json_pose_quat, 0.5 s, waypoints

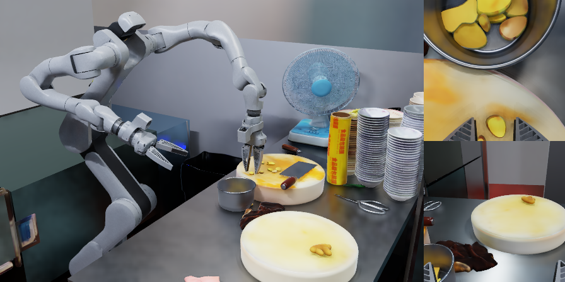R 335 -255 238, 93 1 -38, 0 -100 -3, 119. L 531 59 102, 0 0 -100, -97 24 0, 37. Camera 992 -1659 875, -33 88 -34, 94 35 0
{"right": {"position": [0.335, -0.255, 0.238], "rotation": [0.010, -0.830, 0.008, -0.557], "gripper": 0.119}, "left": {"position": [0.531, 0.059, 0.102], "rotation": [0.001, -0.616, 0.788, 0.002], "gripper": 0.037}}

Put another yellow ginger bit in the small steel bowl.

{"left": {"position": [0.531, 0.059, 0.093], "gripper": 0.000}}
